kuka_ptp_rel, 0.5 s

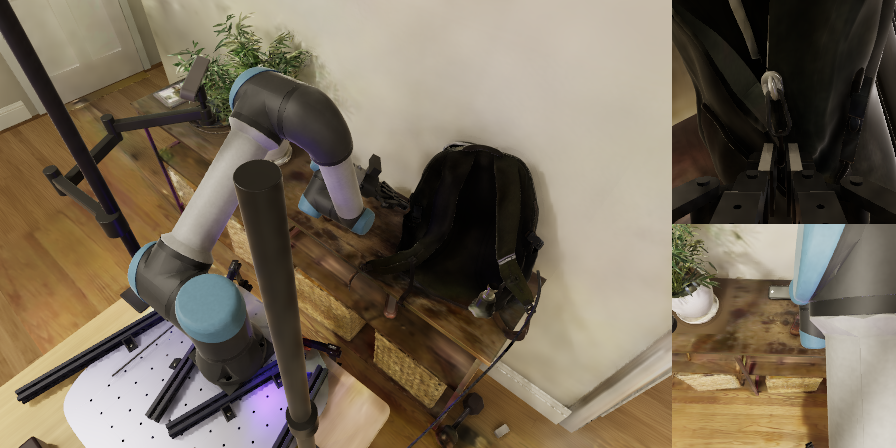R joints -178 -33 106 -200 -142 29, 645 -34 467, 40 -78 -48, -78 -57 26, 6. Camera -146 -414 1378, 50 41 -76, 63 -78 0

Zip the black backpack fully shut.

PTP_REL {A1 -1.05, A2 -3.36, A3 1.12, A4 -0.53, A5 4.55, A6 7.04}
GRIP(0.0)
